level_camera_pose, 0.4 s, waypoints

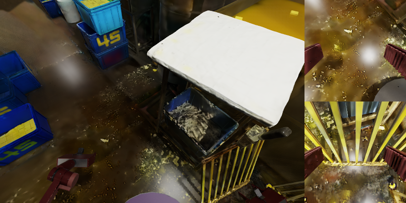R 559 1006 62, -22 81 55, 92 -3 40, 92. L -405 912 246, 0 87 50, 100 0 -1, 92. Base. Head 0 55. Camera 1131, 0 82 57, 100 0 0
R640751265478581555592497540092 L399728312500587550600500499092 B500500500 E500500

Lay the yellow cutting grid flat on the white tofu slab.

L399728312500586550600500499092 B513500516
